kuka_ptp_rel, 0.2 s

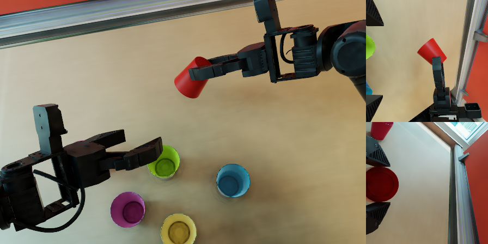R joints -34 -40 22 -96 -80 64 8, 526 -80 126, 31 77 -56, 54 -62 -56, 63. L joints -4 63 -8 -135 112 46 20, 363 68 183, 36 -75 -56, -49 -66 57, 108. Camera 159 38 771, 35 -7 -93, -21 -98 0

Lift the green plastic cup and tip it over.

R: PTP_REL {A1 -4.05, A2 -0.21, A3 5.11, A4 -0.46, A5 6.64, A6 0.58, A7 2.42}
R: GRIP(50.3)
L: PTP_REL {A1 -5.42, A2 0.09, A3 -4.24, A4 -1.81, A5 -1.41, A6 4.02, A7 4.20}
